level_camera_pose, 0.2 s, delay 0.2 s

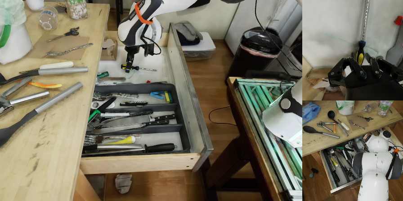R -87 630 770, -21 98 0, 0 0 -100, 48. Camera 666, 5 76 65, 100 -6 0
R478657442479598500500500400048

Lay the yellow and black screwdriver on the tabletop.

R478656443480598500500500400000
